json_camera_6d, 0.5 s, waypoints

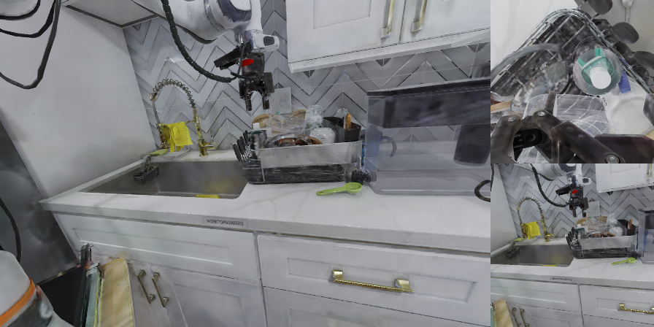R 42 -179 604, 14 93 34, -58 -20 79, 87. Camera 273, -12 -94 -33
{"arm": {"position": [0.042, -0.179, 0.604], "rotation": [-0.806, 0.306, -0.507, -0.575, -0.203, 0.792], "gripper": 0.087}}

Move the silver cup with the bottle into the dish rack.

{"arm": {"position": [0.040, -0.180, 0.607], "rotation": [-0.804, 0.279, -0.524, -0.584, -0.207, 0.785], "gripper": 0.087}}
